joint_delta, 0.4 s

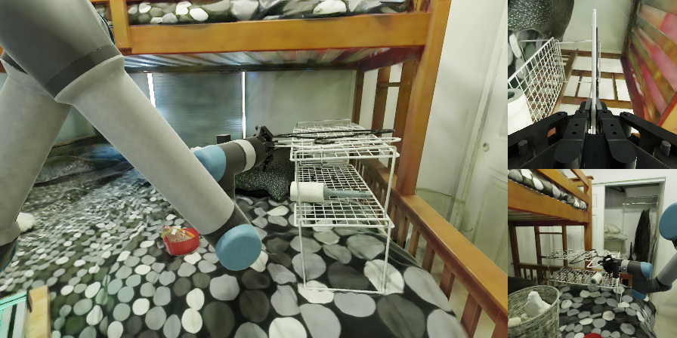R joints -197 -57 114 -233 -53 -96, 702 81 353, 94 34 -4, 1 9 100, 4. Camera 218 -463 514, 57 76 -30, 80 -60 0

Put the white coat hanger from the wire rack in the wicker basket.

R509426505655480443496
